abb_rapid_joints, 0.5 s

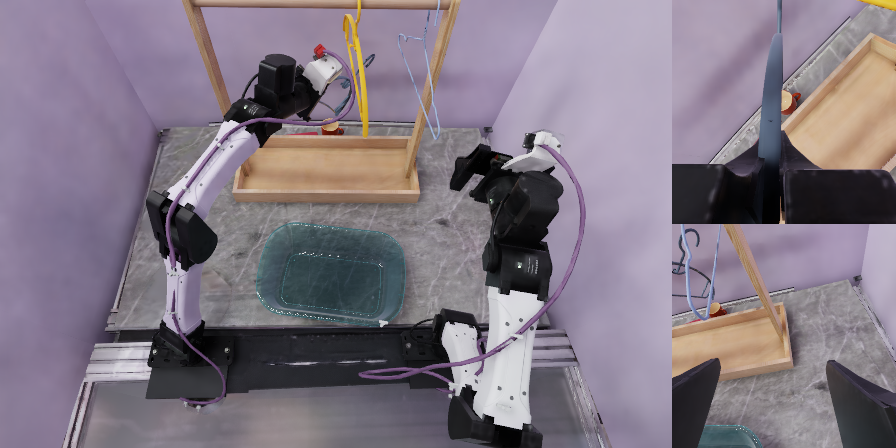R joints -13 40 64 -31 -6 13, 253 -331 394, 99 -10 -11, -13 -97 -22, 87. L joints -31 120 128 -27 4 25, 521 -8 340, 77 -56 -32, -64 -67 -38, 6. Camera -195 -33 940, 51 -2 -86, -3 -100 1
T_ROB_R: MoveAbsJ [-12.9,40.2,64.4,-30.8,-6.3,12.9], vmax, fine, tool0;
T_ROB_R: g_MoveTo 87.2;
T_ROB_L: MoveAbsJ [-31.4,119.7,128.0,-27.2,4.1,25.1], vmax, fine, tool0;
T_ROB_L: g_MoveTo 5.9;

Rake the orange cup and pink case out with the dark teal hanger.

T_ROB_L: MoveAbsJ [-31.2,120.2,128.1,-27.8,2.4,25.8], vmax, fine, tool0;
T_ROB_L: g_MoveTo 0.0;
